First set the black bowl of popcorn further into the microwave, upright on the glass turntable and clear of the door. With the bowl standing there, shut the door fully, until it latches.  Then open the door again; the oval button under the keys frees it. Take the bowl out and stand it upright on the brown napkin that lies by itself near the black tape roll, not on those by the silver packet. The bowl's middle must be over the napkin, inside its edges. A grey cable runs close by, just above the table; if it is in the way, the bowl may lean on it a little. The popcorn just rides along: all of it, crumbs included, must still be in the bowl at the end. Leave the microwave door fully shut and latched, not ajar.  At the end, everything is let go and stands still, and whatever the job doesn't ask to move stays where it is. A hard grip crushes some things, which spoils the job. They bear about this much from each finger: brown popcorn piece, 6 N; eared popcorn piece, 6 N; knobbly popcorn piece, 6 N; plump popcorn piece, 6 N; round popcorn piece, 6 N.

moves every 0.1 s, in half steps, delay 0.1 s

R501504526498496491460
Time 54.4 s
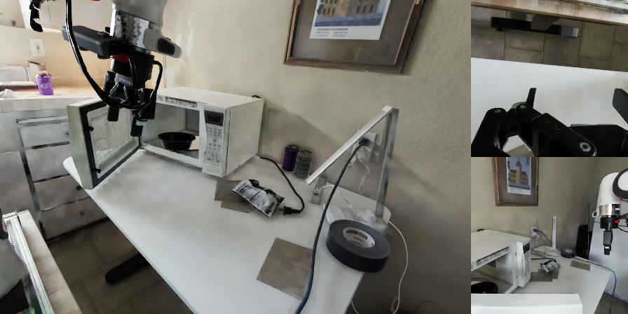C522 R441543370480598498420485559088e370448292

R502506551497492484460
R505510580496488474460
R503512597494486468465
R506512600494486468475
R509512600494484465485
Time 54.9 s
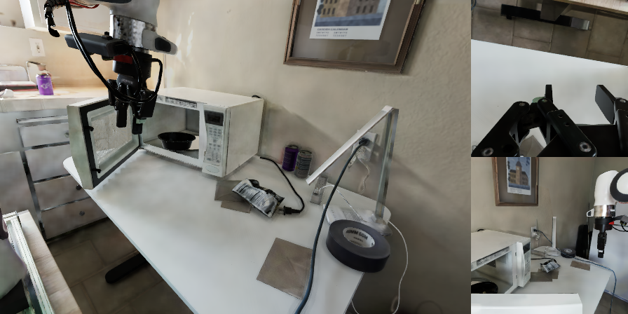C522 R440545382493600495415496552045e372446296

R513510602494484465500
R513508602496484467500
R513510605496484467500
R511510609497482469500
R510510604498482470500
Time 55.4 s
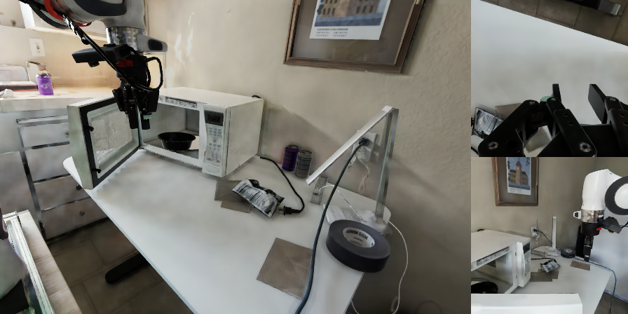C522 R441548398514599493411516542039e376443304

R507512607498480470500
R505514608500478469500
R506512603499480472500
R504514604499478472500
R507516607502476472500
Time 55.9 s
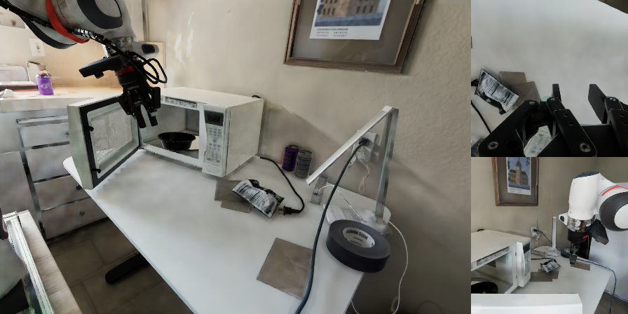C522 R440551415533594495410533529039e380440316

R508514599502478475500
R506518600503476476500
R504518604503474476500
R504516594505476478500
R499520598506474479500
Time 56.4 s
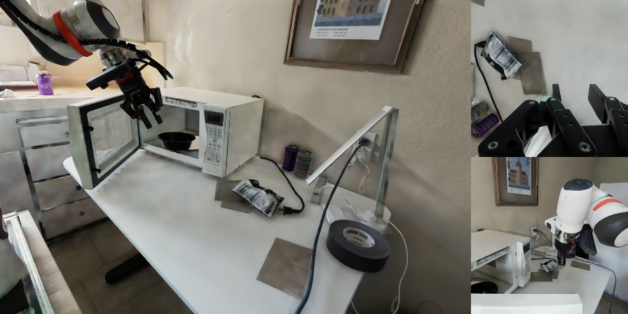C522 R440554430549587503413548513039e386439327

R499522603506468479500
R500518587504474483500
R495522590507470484500
R494524597507466484500
R489528604509458482500
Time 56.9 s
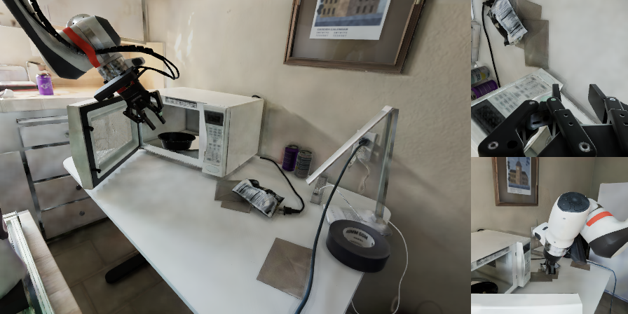C522 R439558444559579515420560497039e393440337

R486532607509454482500
R485536602508452485500
R482536599507452486500
R480536593508450488500
R477534590508450491500
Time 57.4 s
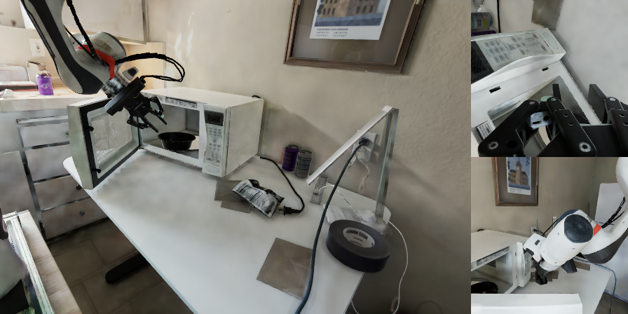C522 R436564459561571536433570476039e402443347

R477534588508450491500
R479534586506450492500
R479534586506448492500
R478534585506448492500
R476536586506448492500
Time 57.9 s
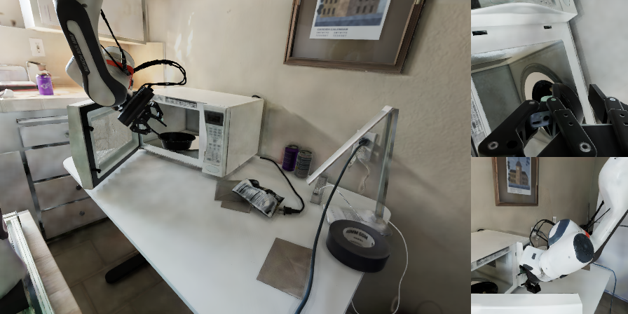C522 R432570472551565557450576458039e411448356

R476536586506448492500
R475536584506452492500
R478534576505456493500
R482530568503462495500
R487518550502476499500
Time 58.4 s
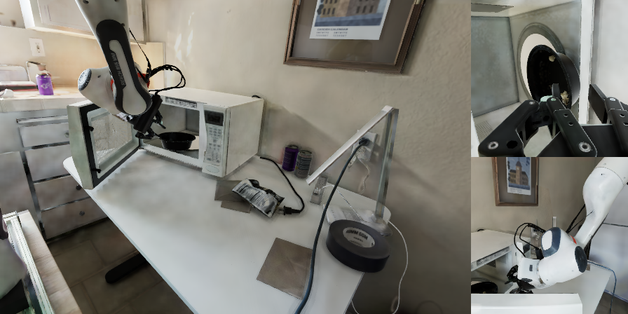C522 R427577484537559571471580448039e418454363

R491512542503480500500
R493508538503482500500
R493506535503482500500
R493506532501484502500
R493506529501484502500
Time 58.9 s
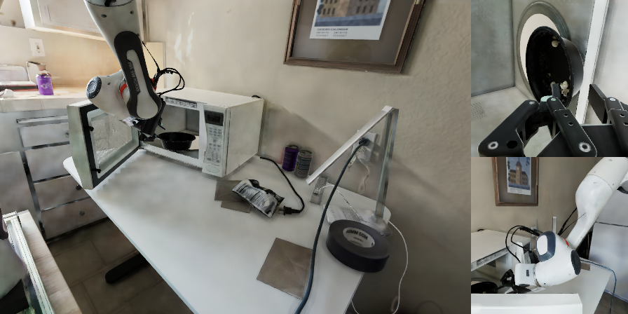C522 R425579490530558576478581446039e422459367

R495506528501484502500
R496506527501486502500
R498504525501488502500
R498502520501492502500
R497498515501494504500
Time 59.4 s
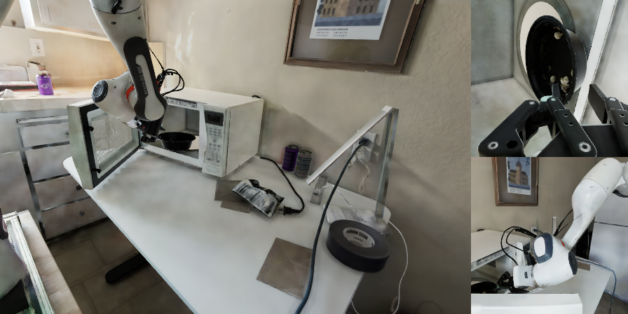C522 R425581493526557578483582445039e424461369

R499496511
R499494511
R501494510
R499494508
R501494507
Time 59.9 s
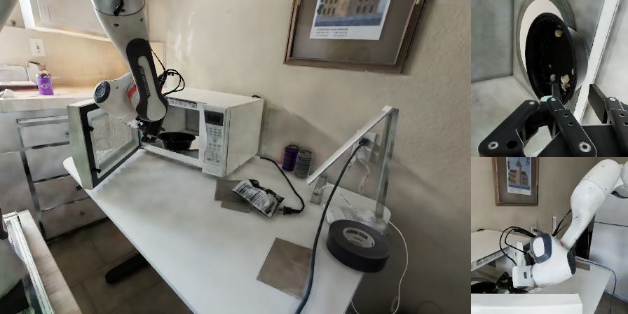C522 R425581494525558578483582445039e425462370

R501496504
hold
hold
hold
hold
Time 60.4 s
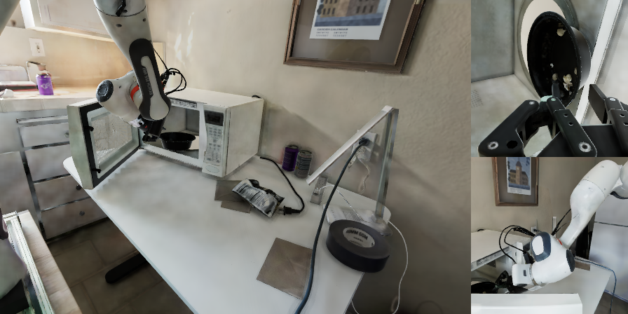C522 R425581494523558578483582445039e427464370

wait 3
R506520510
R512540521500502497500
R517554533
R522562542
R523560552
R521554556
R517544554500502494500
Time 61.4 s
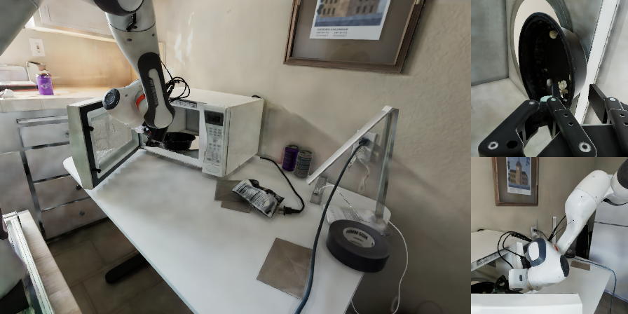C522 R427589499523558578480581445039e430470375

R514536551502500493500e516554534
R510526536501500492500e511540525
R506516526501500492500
R504508517499500493461
R502502512499500493461
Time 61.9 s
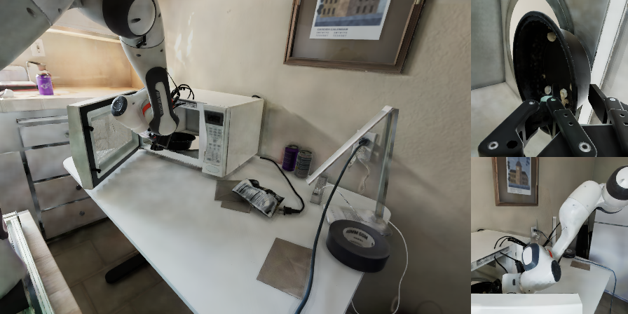C522 R429594504523558578480581445037e433477378

R502500509499502493463
R500502506500502494474
R500502506500502494484
R500504503500502497491
R500506500499502498491
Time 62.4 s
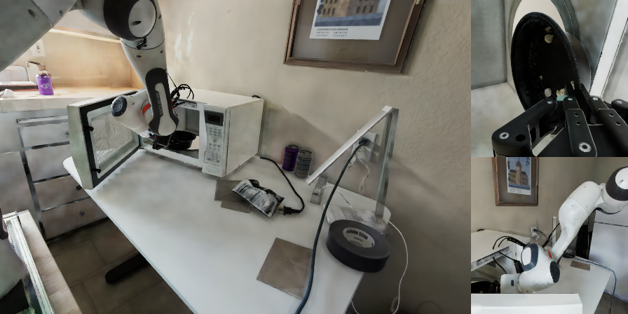C522 R429593506524557578482582446009e433477379

R502506499499502498491
R500506497
R502506496
R502506496
R502506496
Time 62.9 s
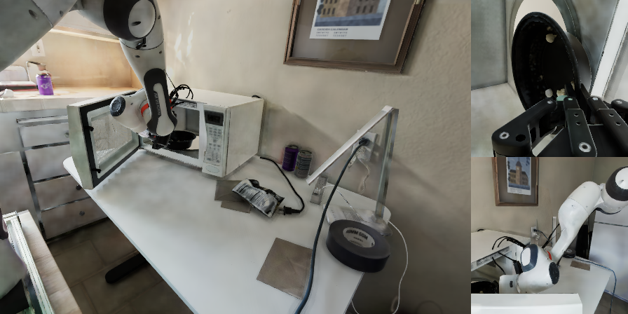C522 R429593506525557578482582446009e432478379

R503492497
R504478502
R512478524
R520478546500502500491
R523480561
R519486565
R513490562500498503491
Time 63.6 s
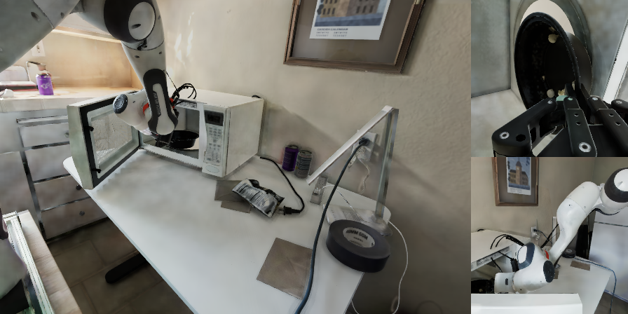C522 R433591511528557577482582446009e432479381

R509492548
R507494542
R504494536501498504491
R504494533
R503494531
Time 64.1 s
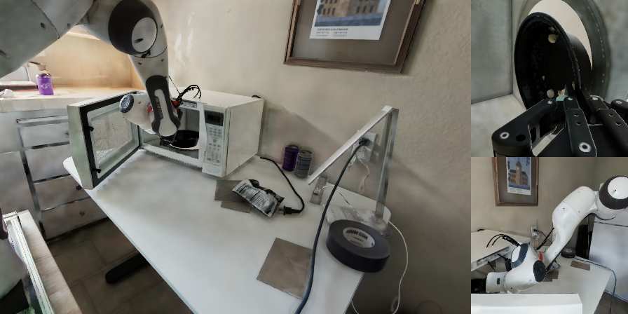C522 R435593518530557576481582446009e431484385

R499492524
R497498518
R498502513
R498506510
R496504508
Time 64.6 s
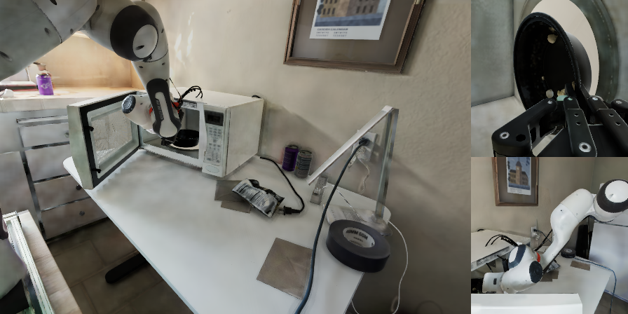C522 R435593520530557577481582446009e431487386

R497504505
R495502504500496503531
R495502504500496503531
R495502504500496503530
R497496505500496503520
